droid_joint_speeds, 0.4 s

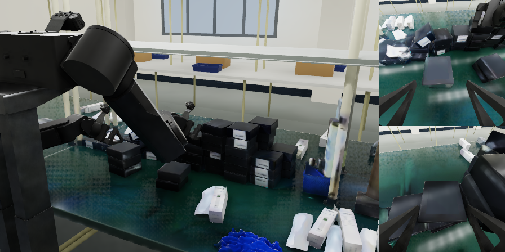R joints -42 0 50 -58 -32 -58 31, 631 -94 158, 80 -26 -54, -30 -95 1, 99. L joints 2 -25 -38 117 13 35 -50, 387 147 172, 81 -12 -57, -15 -99 -1, 99. Camera -549 -744 627, 83 47 -31, 50 -87 0

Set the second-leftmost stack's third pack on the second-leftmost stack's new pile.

[-0.02, -0.11, -0.07, 0.16, -0.01, -0.03, -0.11, 0.00, 0.00, 0.00, 0.00, 0.00, 0.00, 0.00, 0.00, 0.00]
